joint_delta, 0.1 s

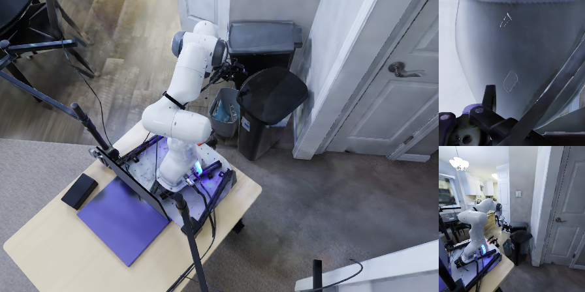R joints 24 67 7 -86 -79 116 59, 629 150 -96, 42 -72 -56, -30 48 -83, 88. Camera -347 -490 1360, 34 28 -90, 64 -77 0

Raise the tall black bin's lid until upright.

R480555491564492533486500
